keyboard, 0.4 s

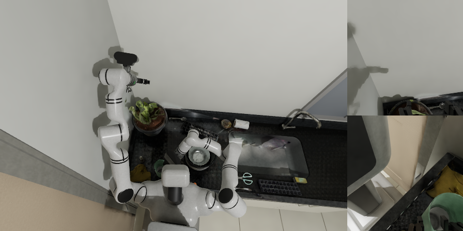R -24 1180 300, -42 86 -30, -65 -5 76, 34. L -155 759 649, 15 78 61, 97 -1 -23, 62. Camera 1358, 1 86 50, 100 -2 0

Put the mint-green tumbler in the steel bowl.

R> a5 f13 s4
